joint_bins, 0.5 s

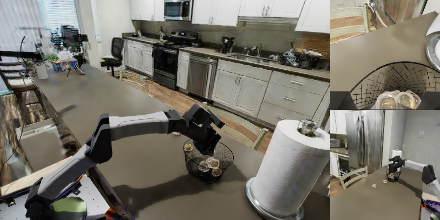R joints -23 143 141 -36 0 1, 592 -254 78, 73 -31 -61, -40 -91 -1, 34. Camera 74 -534 578, 59 65 -48, 75 -66 3

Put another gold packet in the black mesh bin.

128 128 128 128 128 128 108
